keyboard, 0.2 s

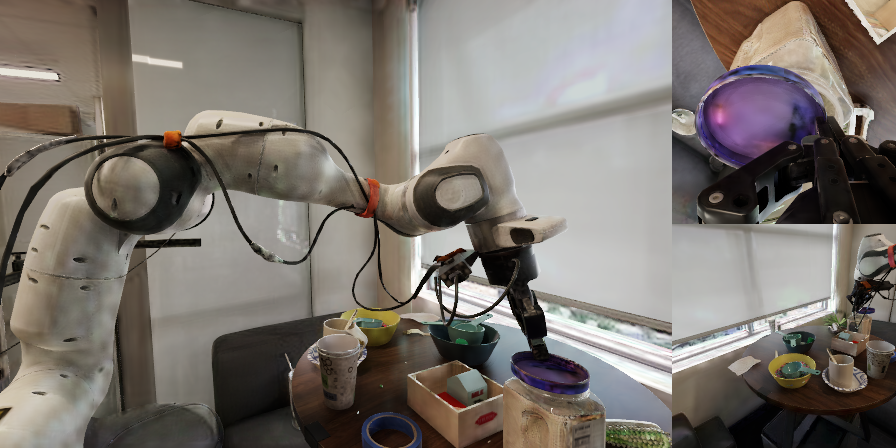R 308 233 494, 27 96 -11, 31 2 95, 4. Camera 402, 0 6 100, 100 2 0

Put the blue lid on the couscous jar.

> d1 r1 x4
